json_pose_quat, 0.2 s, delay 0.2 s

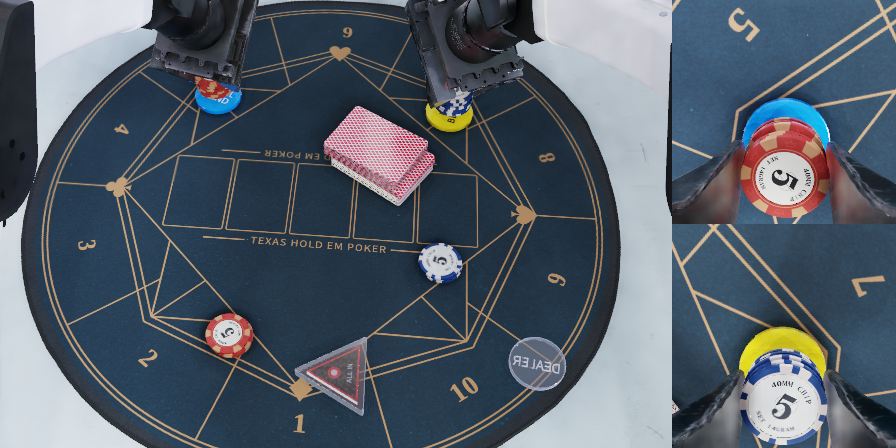R 517 -81 39, 51 23 -83, 40 -92 -1, 39. L 532 169 37, 56 -14 -82, -25 -97 -1, 40. Camera -127 16 731, 56 2 -83, 4 -100 0
{"right": {"position": [0.517, -0.081, 0.039], "rotation": [0.067, -0.936, -0.191, -0.287], "gripper": 0.039}, "left": {"position": [0.532, 0.169, 0.037], "rotation": [0.034, 0.945, -0.123, 0.300], "gripper": 0.040}}

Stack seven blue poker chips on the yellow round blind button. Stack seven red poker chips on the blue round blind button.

{"right": {"position": [0.518, -0.081, 0.034], "rotation": [0.070, -0.935, -0.193, -0.288], "gripper": 0.000}, "left": {"position": [0.531, 0.169, 0.033], "rotation": [0.035, 0.945, -0.124, 0.301], "gripper": 0.000}}
